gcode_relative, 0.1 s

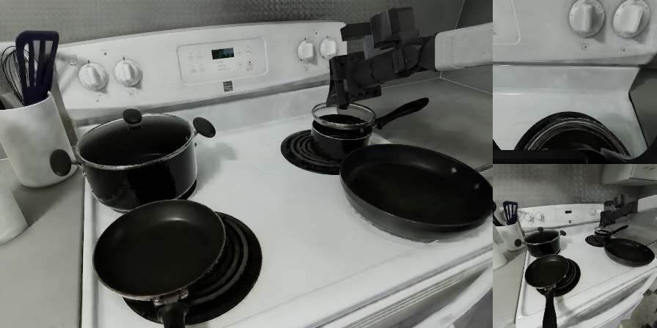R 651 21 134, 88 3 -46, 4 -100 0, 60. Camera 76 494 416, 78 -31 -54, -38 -92 -2

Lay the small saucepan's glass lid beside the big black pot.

G91 G1 X-0.3 Y0.3 Z0.8 A0.0 B0.0 C0.0 S19.0
